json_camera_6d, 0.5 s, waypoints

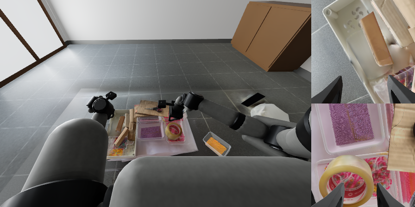R 89 84 651, -31 63 71, 10 -72 68, 36. L -280 64 653, 4 39 92, 90 40 -20, 49. Base. Camera 894, -1 -69 -72
{"right": {"position": [0.089, 0.084, 0.651], "rotation": [-0.947, -0.278, -0.160, 0.097, -0.723, 0.684], "gripper": 0.036}, "left": {"position": [-0.280, 0.064, 0.653], "rotation": [0.444, -0.830, 0.336, 0.895, 0.396, -0.204], "gripper": 0.049}, "base": [0.000, 0.000, 0.000]}

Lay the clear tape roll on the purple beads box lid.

{"right": {"position": [0.138, 0.167, 0.627], "rotation": [-0.918, -0.375, -0.124, 0.179, -0.674, 0.716], "gripper": 0.038}, "left": {"position": [-0.280, 0.064, 0.653], "rotation": [0.445, -0.830, 0.336, 0.895, 0.397, -0.203], "gripper": 0.050}, "base": [0.000, 0.000, -0.001]}
